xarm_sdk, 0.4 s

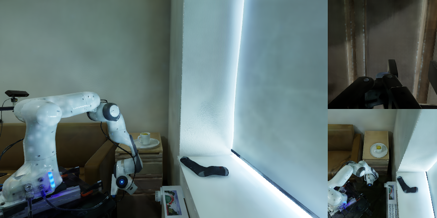R 563 102 113, 63 57 -53, 40 34 85, 40. Camera -210 -839 844, 79 60 -13, 61 -79 -1
arm.set_servo_cartesian([563.1, 102.5, 113.4, 121.8, -0.8, 131.6])
arm.set_gripper_position(383)

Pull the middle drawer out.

arm.set_servo_cartesian([571.8, 100.0, 112.7, 120.1, -0.4, 131.3])
arm.set_gripper_position(381)
